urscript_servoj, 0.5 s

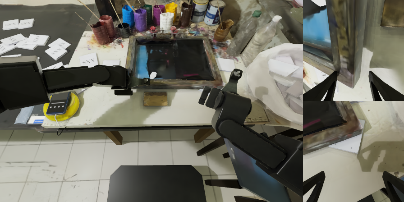R joints -15 30 50 -112 5 -75 88, 483 -232 80, 56 -26 -78, -40 -92 2, 97. L joints 60 -34 -93 89 25 -14 -58, 590 136 36, 49 -1 -87, -87 1 -49, 54. Torso joints 78. Base. Camera 219 26 526, 50 0 -86, -1 -100 0
servoj([-0.2611, 0.5166, 0.8715, -1.9629, 0.0822, -1.3093, 1.5317]) # right
rq_move(7) # right
servoj([1.0433, -0.5867, -1.6298, 1.5605, 0.4383, -0.2381, -1.0065]) # left
rq_move(116) # left
set_torso([0.078])
set_base([0.000, 0.000, 0.0000])

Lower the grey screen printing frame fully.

rq_move(0) # right
servoj([0.9999, -0.6043, -1.6427, 1.6134, 0.2538, -0.0956, -1.0244]) # left
rq_move(118) # left
set_base([0.000, 0.000, 0.0001])
